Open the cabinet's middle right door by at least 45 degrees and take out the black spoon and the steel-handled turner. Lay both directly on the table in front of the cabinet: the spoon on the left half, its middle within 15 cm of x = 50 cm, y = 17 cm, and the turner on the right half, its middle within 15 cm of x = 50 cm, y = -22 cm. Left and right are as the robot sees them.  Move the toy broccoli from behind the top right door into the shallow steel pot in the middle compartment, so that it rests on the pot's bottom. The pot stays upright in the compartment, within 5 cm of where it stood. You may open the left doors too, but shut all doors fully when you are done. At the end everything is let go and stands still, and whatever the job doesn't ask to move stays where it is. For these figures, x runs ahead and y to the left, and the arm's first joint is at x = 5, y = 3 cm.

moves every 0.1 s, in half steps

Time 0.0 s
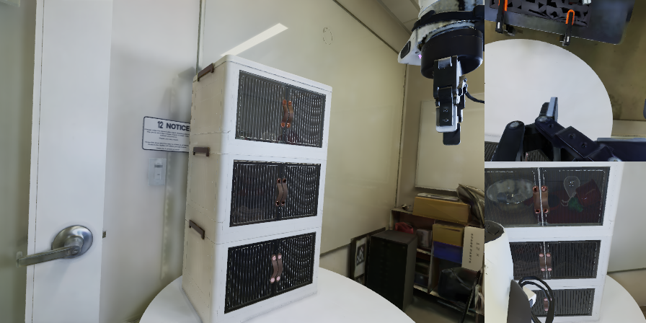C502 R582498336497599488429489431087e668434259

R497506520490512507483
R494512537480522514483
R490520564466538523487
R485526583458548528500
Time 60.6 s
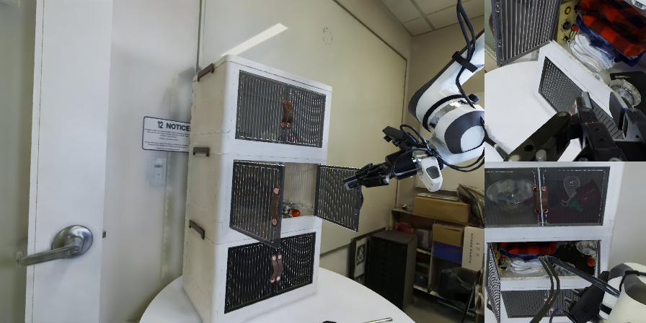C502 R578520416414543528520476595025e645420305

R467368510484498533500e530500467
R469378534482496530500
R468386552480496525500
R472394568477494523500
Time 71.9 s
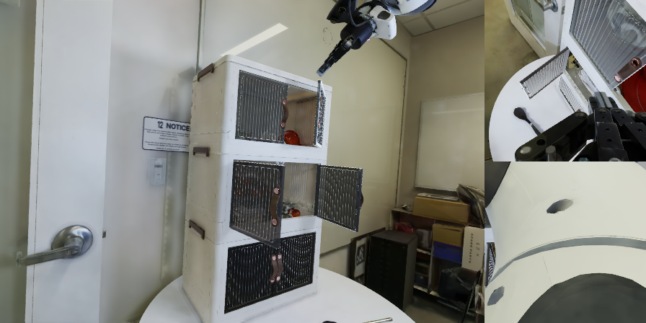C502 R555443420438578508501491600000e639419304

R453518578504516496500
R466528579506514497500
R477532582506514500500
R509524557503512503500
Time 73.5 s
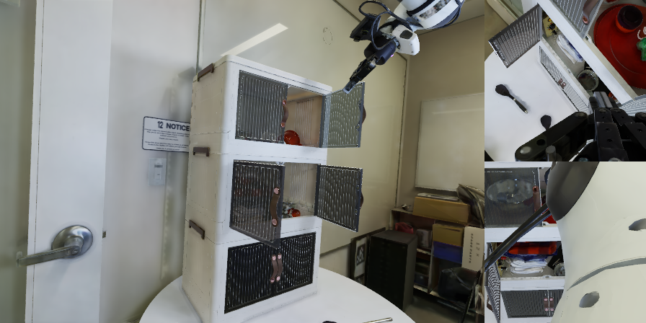C502 R580451433444581517510487599000e641419305

R527506484
R511506483
R477510466
R450514448
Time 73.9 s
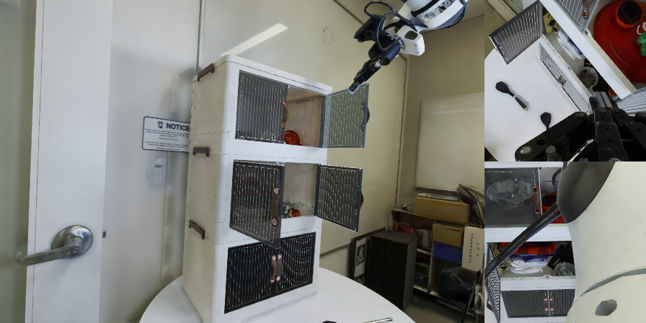C502 R583451432444582516509487599000e642419304

R431520445500508506500
R426520452504518510500e528498441
R436518459504522513500
R452522469506528514500
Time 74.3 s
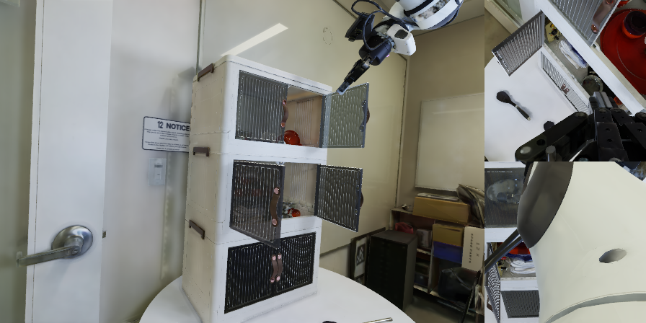C502 R573454428444580520515486598000e644419300

R466522480507532516500
R475522486507534516500
R483516483506526511500
R487514482504522510500
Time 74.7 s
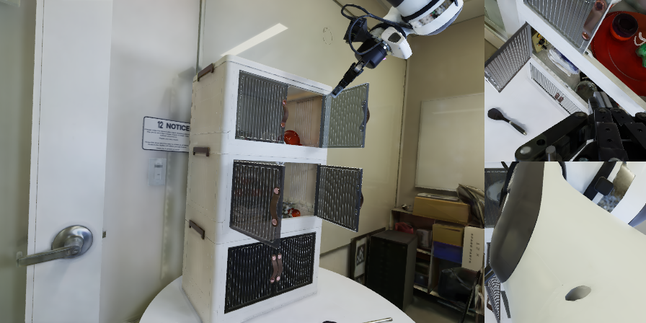C502 R569456429443577530527484595000e645419296

R489510483504522510500
R486510486504524510500
R484512487506524511500
R483514486506524511500
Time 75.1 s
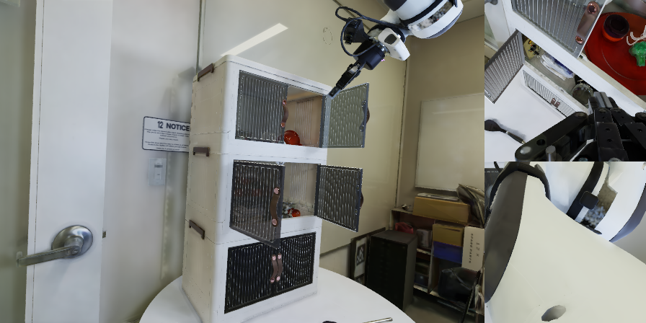C502 R567457429444575535535483592000e646419294

R489512486504520510500
R494508483501514507500
R500504483501510507500
R501500484501508504500
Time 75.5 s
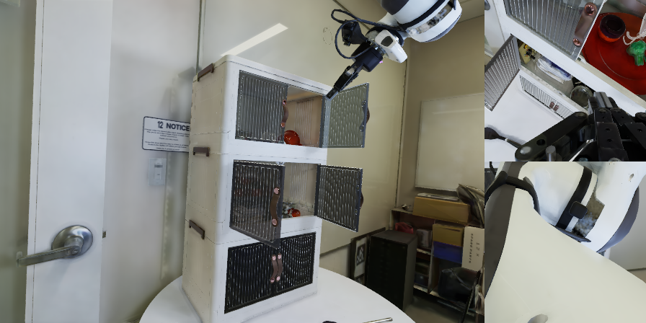C502 R565458429444573539541483590000e646419292

R501500484501506504500
R499502484501506504500
R500502486501504504500
R500502489
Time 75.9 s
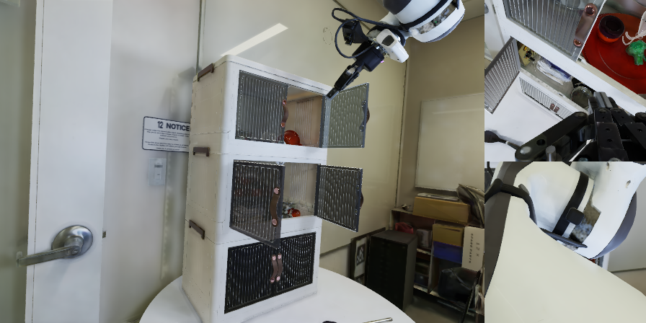C502 R565458428444572541543483589000e646419291

R503502494
hold
hold
hold
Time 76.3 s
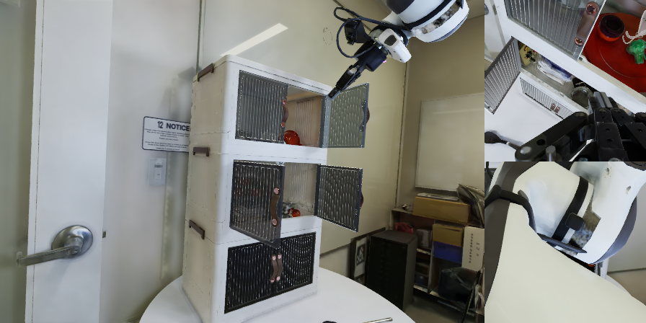C502 R566458427444572541543483588000e647419290

R497500503
R497500503
R497500503
R499500504
R499500504
R499500504
R499500504
R483514517503506508540
R469528528507512516540
R455548542509518525540
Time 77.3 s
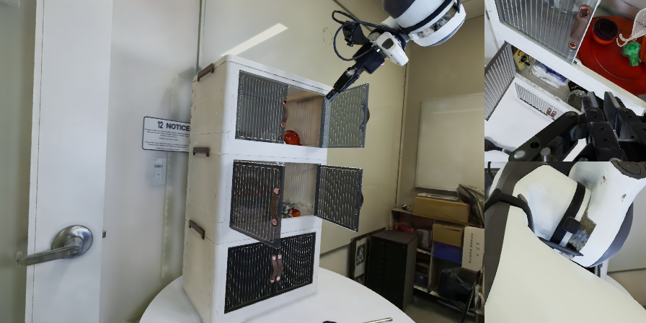C502 R564460430443568546548482586018e646419291

R446564548509520531540
R458556540506516525540
R469556548504518524540
R475552557501522524533
